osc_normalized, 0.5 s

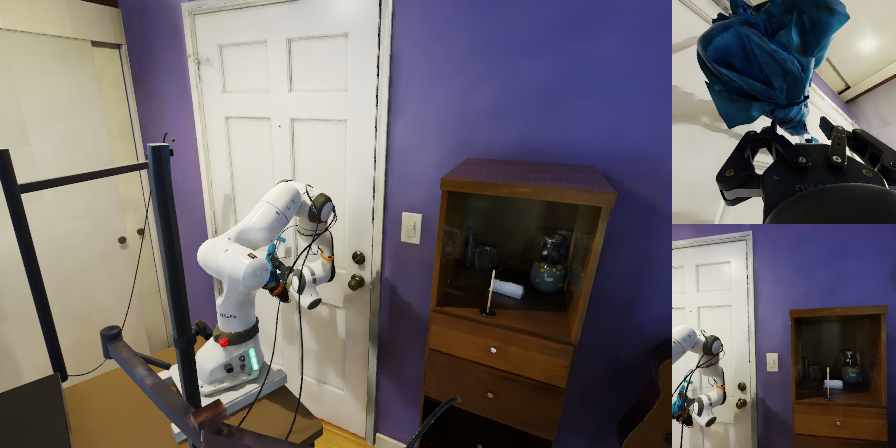R 400 480 -509, 2 97 26, -62 -19 76, 74. Camera -383 -922 184, 61 73 -31, 77 -64 0

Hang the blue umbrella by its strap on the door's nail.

[0.053, -0.093, -0.008, -0.003, 0.003, 0.000, -1.00]
